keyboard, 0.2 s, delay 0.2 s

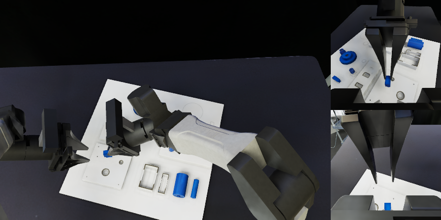R -137 745 297, -86 50 -12, -12 3 99, 9. L -206 732 283, 85 48 20, 22 2 -98, 30. Camera 820, 0 87 49, 100 0 0

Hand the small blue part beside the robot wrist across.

R> x9 L> x1
